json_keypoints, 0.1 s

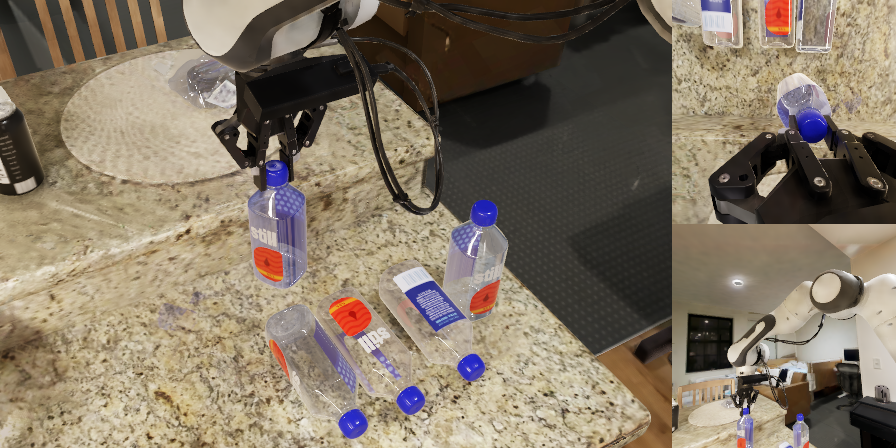R 641 139 208, -1 2 -100, -1 100 2, 31. Camera 23 421 741, 64 -38 -67, -51 -86 0
{"arm": {"points": [642.3, 136.7, 328.3, 641.6, 113.3, 207.9, 641.1, 164.4, 208.8]}}

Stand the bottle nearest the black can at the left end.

{"arm": {"points": [642.7, 136.6, 335.6, 642.0, 127.2, 215.6, 642.0, 147.2, 215.7]}}
